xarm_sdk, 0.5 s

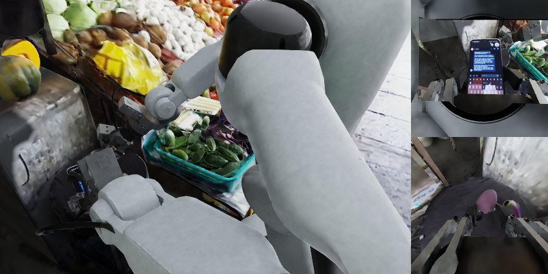R 537 208 -47, 45 62 -65, 81 -59 -1, 40. L 293 340 138, 77 -21 -61, -28 -96 -2, 78. Camera -181 541 687, 48 -58 -66, -77 -63 0
right.set_servo_cartesian([537.3, 208.3, -46.6, -179.4, -49.7, 53.5])
right.set_gripper_position(349)
left.set_servo_cartesian([293.3, 339.9, 138.2, -178.5, -52.7, -17.2])
left.set_gripper_position(673)

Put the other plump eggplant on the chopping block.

right.set_servo_cartesian([538.7, 209.3, -61.6, -179.4, -49.7, 53.5])
right.set_gripper_position(208)
left.set_servo_cartesian([293.2, 339.8, 138.2, -178.5, -52.6, -17.1])
left.set_gripper_position(527)
